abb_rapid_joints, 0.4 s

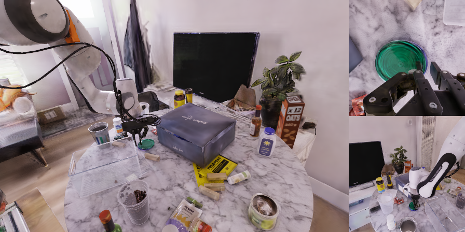R joints 21 45 0 -108 -1 153 -39, 574 219 31, 0 -1 -100, -86 50 0, 21. Camera 151 -423 575, 66 58 -47, 63 -77 -7
MoveAbsJ [20.9,44.5,-0.2,-108.1,-0.9,153.4,-38.7], vmax, fine, tool0;
g_MoveTo 21.4;

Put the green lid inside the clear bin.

MoveAbsJ [21.1,45.7,-0.3,-107.8,-0.8,154.3,-38.4], vmax, fine, tool0;
g_MoveTo 21.7;
